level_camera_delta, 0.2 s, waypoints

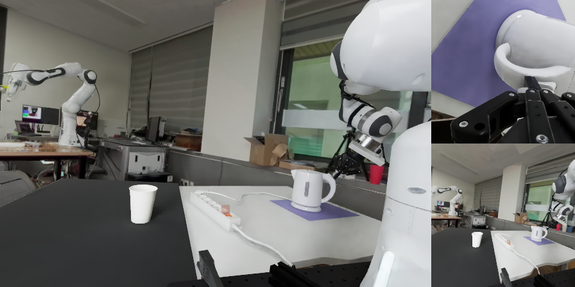R 571 134 973, -37 86 33, -82 -48 31, 0. Camera 311, 0 4 100, 100 -10 0

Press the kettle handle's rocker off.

R500503501502499499500
